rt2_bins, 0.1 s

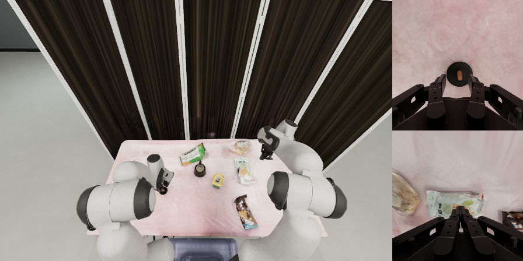R 572 -404 201, -1 19 -98, -100 -6 -1, 1. L 434 263 63, -3 -1 -100, -93 36 2, 40. Camera -67 40 1153, 68 0 -73, 0 -100 0

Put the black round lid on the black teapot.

0 128 128 128 128 128 128 255 128 128 128 128 128 128 135
